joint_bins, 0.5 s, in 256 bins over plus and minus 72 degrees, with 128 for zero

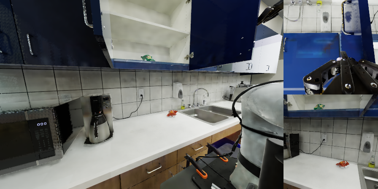R joints 28 -63 -46 -81 -22 95 -35, 185 -463 785, 86 -3 -51, 3 100 -1, 0. Camera -56 454 437, 92 -38 -13, -39 -92 -4

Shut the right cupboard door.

111 120 150 94 134 140 147 0
